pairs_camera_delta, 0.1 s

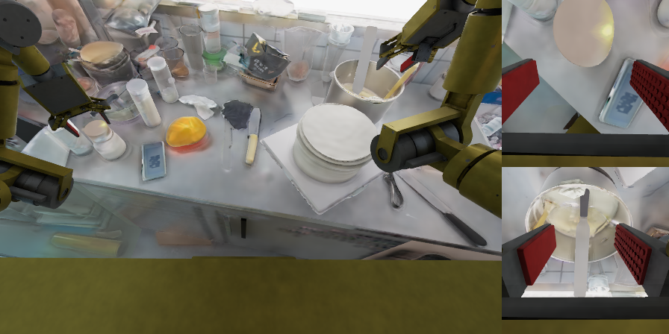R 378 -272 574, 3 8 100, -99 -13 4, 55. L -475 -119 646, -13 41 90, 80 -49 34, 81. Base. Head 0 57. Camera 657, 3 -54 -84

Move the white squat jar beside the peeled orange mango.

R: position x=+0 y=+0 z=+0 rotation rx=+0.0 ry=+0.0 rz=+0.0 grip=-1 | L: position x=+1 y=+12 z=+22 grip=+2 | base forward=+0 left=+0 turn_left=+0.0
